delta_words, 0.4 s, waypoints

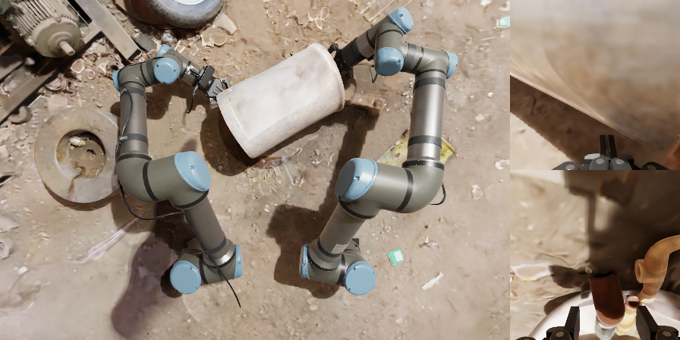R 229 1067 290, -53 80 -28, 47 0 -89, 52. L -128 1091 191, 79 38 -49, -47 -13 -87, 0. Camera 1110, -4 100 -8, 100 4 0

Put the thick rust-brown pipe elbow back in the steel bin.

R left 7 down 14 near 3 tipnear 1 tipleft 1 close 1 L right 0 tipaway 0 open 1
